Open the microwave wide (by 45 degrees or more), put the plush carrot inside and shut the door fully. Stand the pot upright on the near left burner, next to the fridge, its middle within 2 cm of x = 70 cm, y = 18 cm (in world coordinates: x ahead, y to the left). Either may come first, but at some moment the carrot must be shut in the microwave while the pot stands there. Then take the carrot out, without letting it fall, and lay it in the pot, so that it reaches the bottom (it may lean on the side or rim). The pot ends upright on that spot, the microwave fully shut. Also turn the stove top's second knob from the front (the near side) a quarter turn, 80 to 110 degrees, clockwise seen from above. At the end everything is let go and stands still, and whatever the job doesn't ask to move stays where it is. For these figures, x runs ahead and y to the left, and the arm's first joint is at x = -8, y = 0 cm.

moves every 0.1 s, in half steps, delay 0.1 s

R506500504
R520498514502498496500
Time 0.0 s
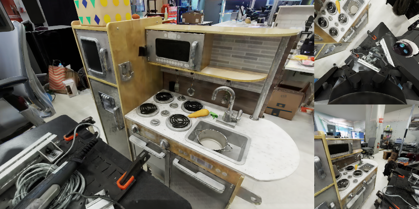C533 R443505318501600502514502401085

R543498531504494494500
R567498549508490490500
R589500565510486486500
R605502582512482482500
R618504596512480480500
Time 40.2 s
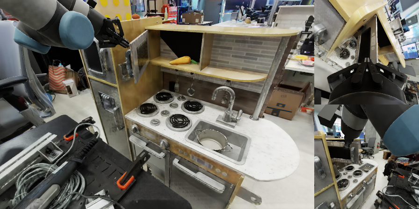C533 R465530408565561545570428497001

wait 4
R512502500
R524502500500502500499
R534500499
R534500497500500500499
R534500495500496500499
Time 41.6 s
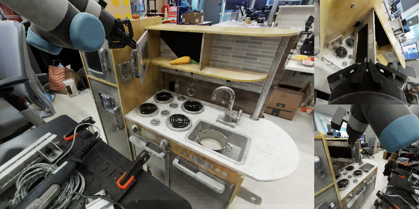C533 R474531407564562546570429498001

R534498497500496500499
R534498499
R534498499500496500499
R536498501502496498499
R534498501500494498499
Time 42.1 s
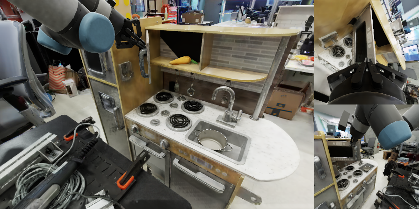C533 R481531406563562547570429500001

R534498501
R534498503500496500499
R536500503
R534500503500496500499
R534498503
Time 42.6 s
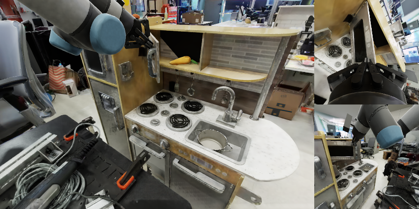C533 R488531407561562549570429502001

R536498505500494500499
R536500507
R534500507
R534500507500496500499
R534500507
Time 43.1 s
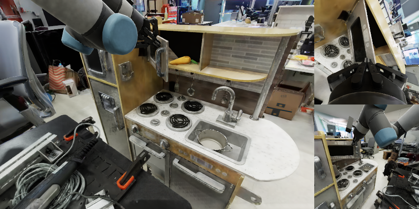C533 R495531408560562551570429504001

R536500507500494500499
R532500507
R534500509
R532500511500496500499
R536500511
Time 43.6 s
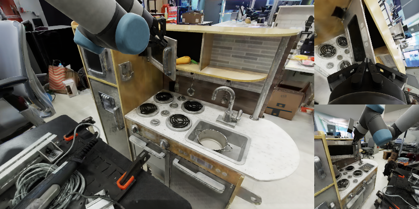C533 R502531410558562553570429506001

R532498511498496500499
R532500511498496500499
R532500513
R534500513500496498499
R532500513500496498499
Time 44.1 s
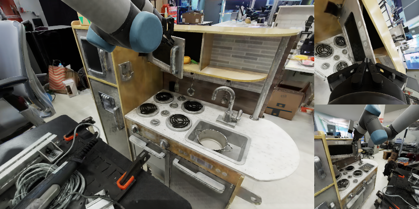C533 R509531412557562554570429508001

R530500514
R530500516500496500499
R532500517
R530500514500496500499
R530500514
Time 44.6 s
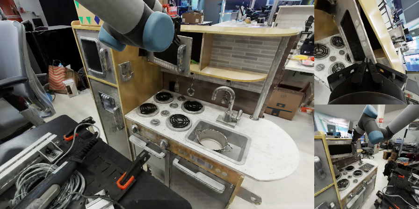C533 R515531416555562556569429510001

R530500516500494500499
R532500519
R528500518
R528500518500496500499
R528500518
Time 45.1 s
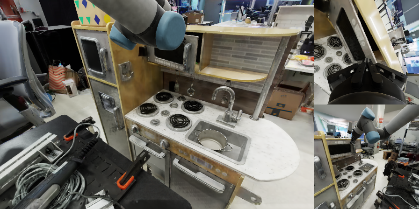C533 R521531420554562558569429512001

R530500520500494500499
R526500518
R522500516
R518500512
R514500510500498500499
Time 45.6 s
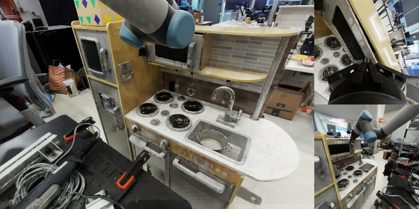C533 R526531424552562559569429514001

R512500508
R510500506
R510500506
R506500502
R502500498
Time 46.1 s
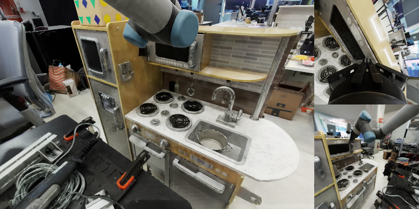C533 R528531426552562560569429514001

R494498490
R490496484
R488490482
R490490484
R490488486
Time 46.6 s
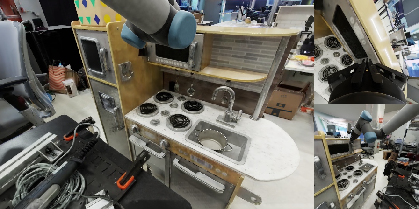C533 R526531424551562559569429514001

R492488486
R494488488
R494482486500498498520
R490474484500498498520
R488466480500498498519
